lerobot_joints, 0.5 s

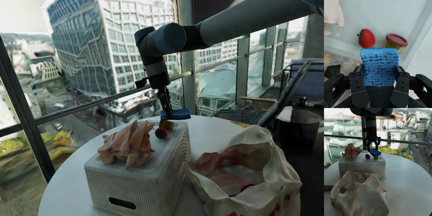R joints -181 -58 68 -93 -99 -55, 680 91 245, -12 -15 -98, 81 -58 -1, 52. Camera 169 431 491, 80 -49 -34, -55 -83 -11
{"j1.pos": -180.5, "j2.pos": -58.1, "j3.pos": 67.9, "j4.pos": -92.7, "j5.pos": -98.5, "j6.pos": -54.6, "grip.pos": 61}

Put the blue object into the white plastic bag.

{"j1.pos": -181.3, "j2.pos": -81.8, "j3.pos": 102.9, "j4.pos": -111.0, "j5.pos": -100.9, "j6.pos": -90.1, "grip.pos": 14}
